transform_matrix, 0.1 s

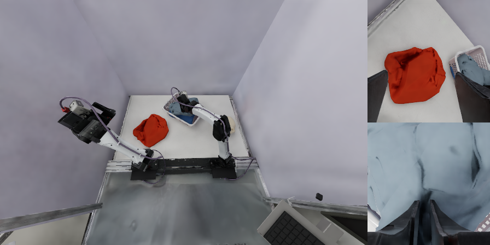R 437 -10 167, 73 8 -68, 22 -97 12, 13. L 187 430 420, 86 27 -44, 48 -71 52, 87. Camera -177 32 955, 51 -4 -86, -3 -100 3
right matrix: 0.647 0.216 0.731 0.437 0.231 -0.969 0.082 -0.010 0.726 0.116 -0.677 0.167; gripper: 0.013
left matrix: 0.171 0.483 0.859 0.187 0.655 -0.707 0.267 0.430 0.736 0.517 -0.437 0.420; gripper: 0.087

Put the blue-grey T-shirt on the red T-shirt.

right matrix: 0.637 0.206 0.743 0.441 0.226 -0.971 0.075 -0.010 0.737 0.120 -0.665 0.167; gripper: 0.000
left matrix: 0.171 0.483 0.859 0.187 0.655 -0.707 0.267 0.430 0.736 0.517 -0.437 0.421; gripper: 0.088
